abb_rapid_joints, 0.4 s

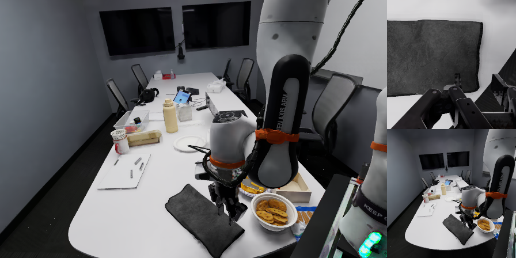R joints 22 14 5 -159 -12 174 -46, 323 184 111, 0 0 -100, -99 12 0, 44. Camera 65 522 624, 68 -60 -43, -69 -72 -8
MoveAbsJ [21.6,14.3,5.2,-159.1,-11.5,174.1,-46.2], vmax, fine, tool0;
g_MoveTo 43.6;

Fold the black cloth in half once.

MoveAbsJ [26.4,24.7,0.1,-154.2,-13.9,179.7,-46.2], vmax, fine, tool0;
